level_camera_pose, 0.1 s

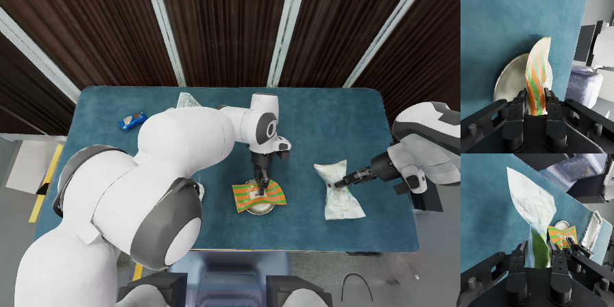R 347 688 175, -59 79 -17, -76 -62 -22, 32. L 103 793 185, 0 72 -69, 14 -69 -71, 25. Camera 843, 0 93 37, 100 0 0
R587672294441579483424438478032 L526698296500572431514431429025

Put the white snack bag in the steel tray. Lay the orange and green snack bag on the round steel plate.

L526698296501573431514432428046
